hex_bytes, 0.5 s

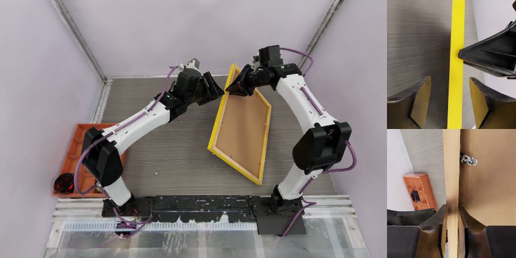R 136 608 533, -56 67 48, 67 71 -20, 14. L 74 594 501, 58 42 70, 70 -70 -16, 52. Camera 859, -2 87 50, 100 2 0

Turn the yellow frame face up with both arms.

8037FF7FB7FA80B7FEFF180080080080080080066C
